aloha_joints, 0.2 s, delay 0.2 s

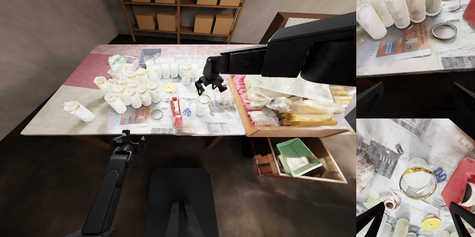R joints -84 21 113 -66 79 14 -64, 658 -143 216, 0 -1 -100, -49 87 -1, 99. L joints -26 -10 3 109 1 1 -28, 411 273 104, 82 8 -57, -1 -99 -15, 99. Torso joints 0. Base. Camera 219 24 638, 51 0 -86, 0 -100 0
[-0.451, -0.169, 0.052, 1.894, 0.025, 0.016, -0.486, 0.99, -1.461, 0.373, 1.974, -1.158, 1.377, 0.253, -1.117, 0.99, 0.000, 0.000, 0.000, 0.000]

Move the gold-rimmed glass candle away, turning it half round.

[-0.451, -0.169, 0.052, 1.894, 0.025, 0.016, -0.486, 0.99, -1.461, 0.376, 1.974, -1.172, 1.373, 0.255, -1.117, 1.00, 0.000, 0.000, 0.000, 0.000]
